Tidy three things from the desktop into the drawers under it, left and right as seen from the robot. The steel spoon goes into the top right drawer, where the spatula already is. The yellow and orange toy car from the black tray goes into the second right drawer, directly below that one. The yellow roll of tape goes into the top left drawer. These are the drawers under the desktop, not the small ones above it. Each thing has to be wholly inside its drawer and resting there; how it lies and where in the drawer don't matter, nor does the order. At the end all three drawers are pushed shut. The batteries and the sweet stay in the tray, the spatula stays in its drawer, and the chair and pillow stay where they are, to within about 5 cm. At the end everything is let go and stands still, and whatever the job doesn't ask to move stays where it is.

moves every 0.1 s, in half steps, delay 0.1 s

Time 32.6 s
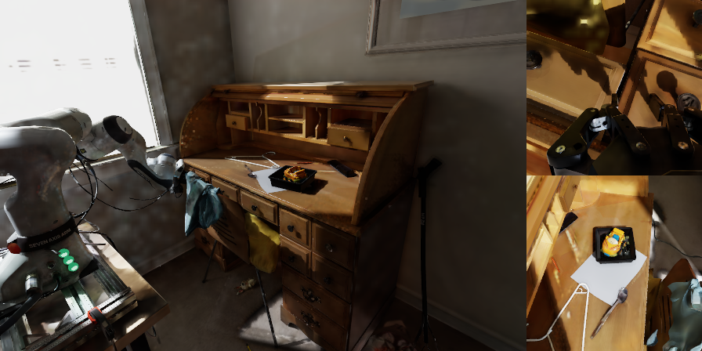C523 R408653591573553543435535567045e354552467

R495484511
R500490504
R504494500
R504494500
R504494500
R504494500
R504494500
R504494500
R504494500
R504494500
R504494500
R504494500
R495494490
R486494481
R457480460
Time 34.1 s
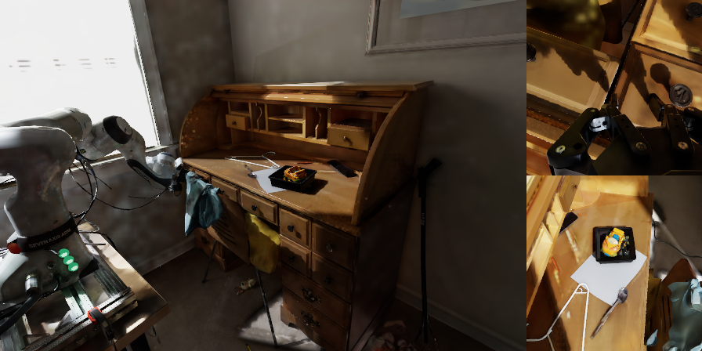C523 R407652591573553543435536567045e352550467

R429470441
R407446426499504510500
R398426415494508519500
R416396415490514533500
R437374418485518544500
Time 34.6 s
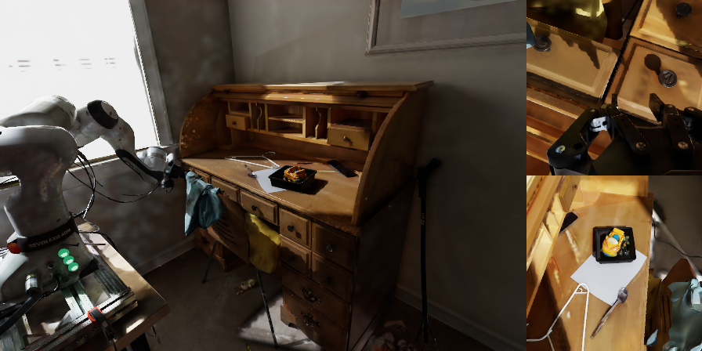C523 R397639587573553542436535568045e346533466

R452364415480522557500
R458360414476520561500
R471366397477518563500
R481376377478516561500
R500402349480510557500
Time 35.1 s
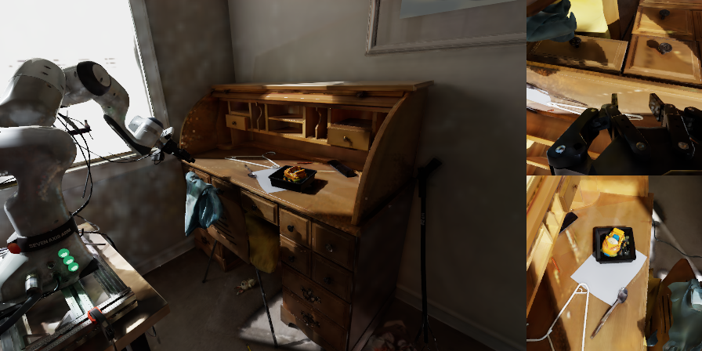C523 R398608575555579527436519575045e355499455

R514426330482506552500
R530458314487502546500
R537480309492498541500
R543498308498496536500
R546506310500494534500
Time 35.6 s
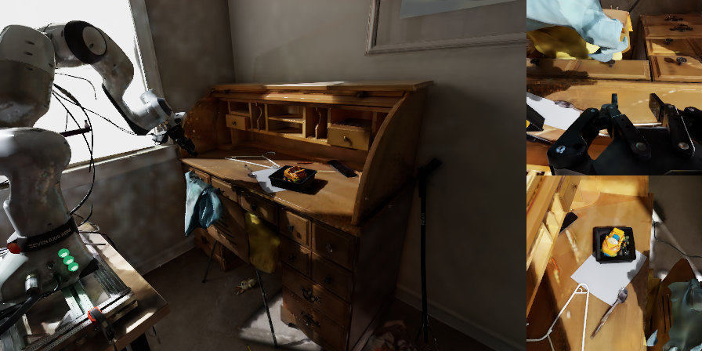C523 R411599549537591520434510575045e367479439

R546506316502494534500
R549502322501494532500
R550496330503494530500
R551492338503494528500
R548492348505496524500
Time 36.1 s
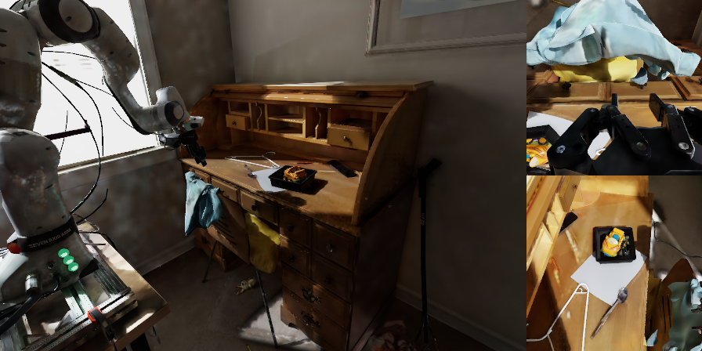C523 R429600514516597521431496572045e376468420

R549492358504496522500
R551494360504496522500
R555494359505494524500
R560496353503494524500
R562496352503496526500
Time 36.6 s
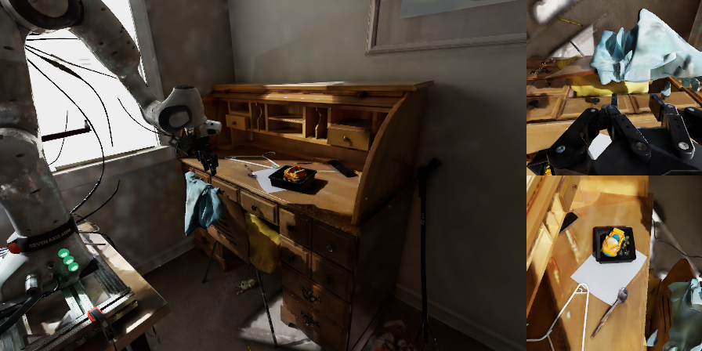C523 R443600488504597523430487570045e379464408

R563504354509498523500
R563512356516502520500
R558528365524506516500
R555542373529510511500
R546554390535512506500
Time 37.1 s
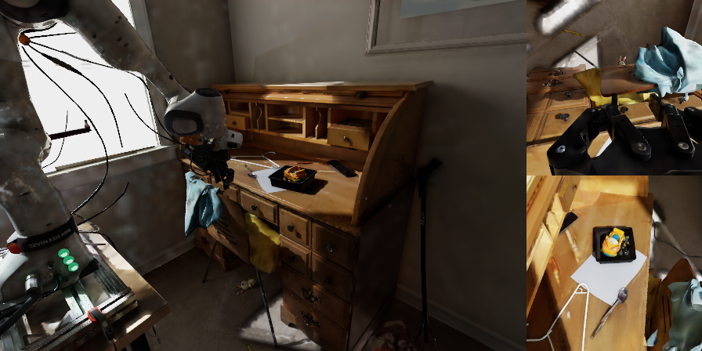C523 R460603455496594534433472569045e384464399

R542564407539514504500
R539570419540516502500
R540574425540516500500
R536560446534514500500
R535548466526512501500
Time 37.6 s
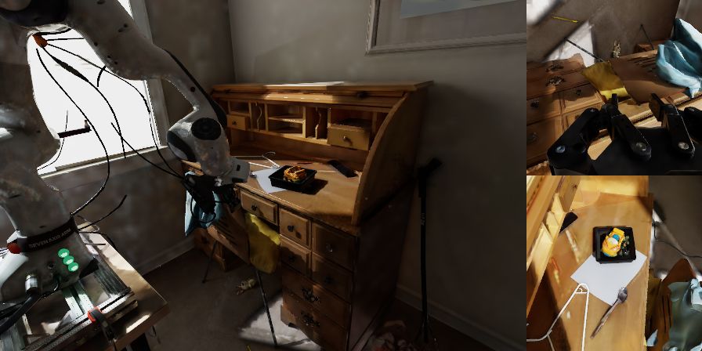C523 R465614437501585553438459567045e392467394

R530528495518508502500
R522516514512504501500
R515508525508502501500
R511504525506502503500
R509504523506504503500
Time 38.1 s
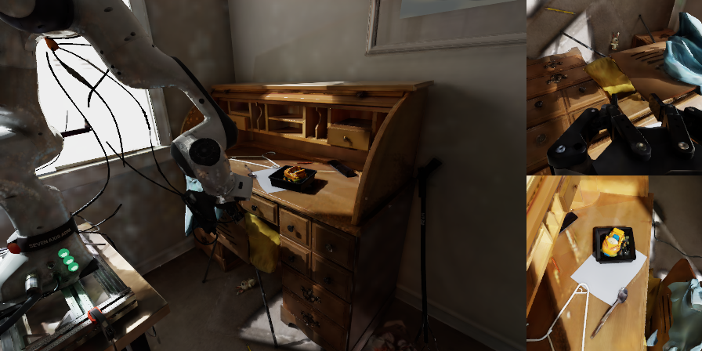C523 R468616433502582557439456566045e397469392

R506506521506504503500
R504508518504504504500
R504508514
R501506508
R500502504
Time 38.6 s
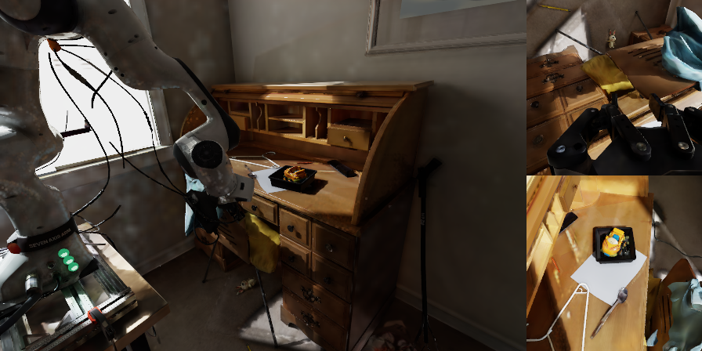C523 R469617436502580559441453565045e399470392

hold
hold
R500496498
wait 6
R506500501e502502502
R523508512504500498500e517512504
R551524527507502493500e542530512
R581546545511504489500e571556520
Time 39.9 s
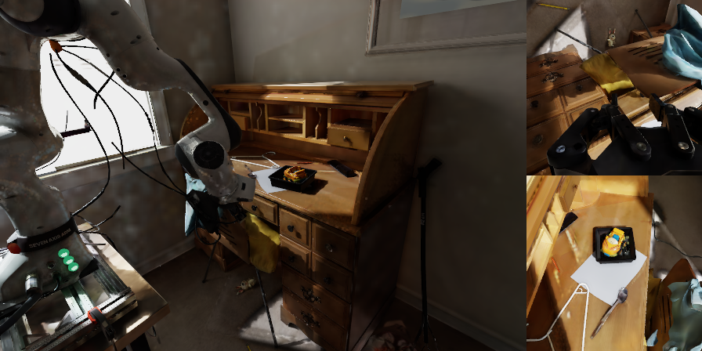C523 R472617438505579561441453565045e403474394

R607578561512504485500e600586531
R626614569512504481500e623618543
R641646571512504477500e635648554
R647676571507506475500e634676564
R642700569505506471500e624700571
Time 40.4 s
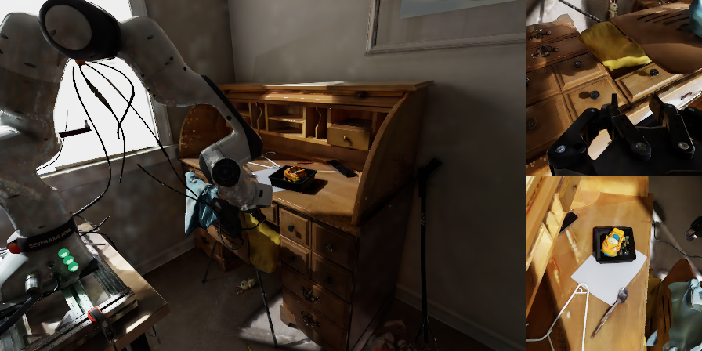C523 R491629451516571568439453564045e415488399

R632718566501506470500e607718575
R613728560497506468500e585730575
R594730554494506466500e560734572
R573724544490506467500e535730565
R552712537489504469500e514718557
